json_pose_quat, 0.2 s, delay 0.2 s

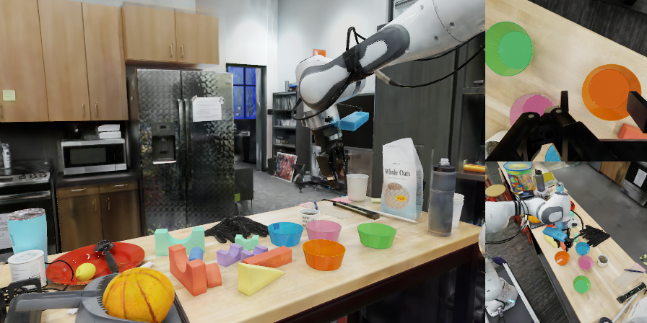R 437 -112 238, -17 -21 -96, -26 95 -16, 61. Camera -79 663 440, 76 -63 -15, -64 -77 -2
{"arm": {"position": [0.437, -0.112, 0.238], "rotation": [0.097, 0.122, -0.983, 0.094], "gripper": 0.061}}

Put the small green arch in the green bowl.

{"arm": {"position": [0.497, -0.083, 0.216], "rotation": [0.078, 0.172, -0.979, 0.070]}}
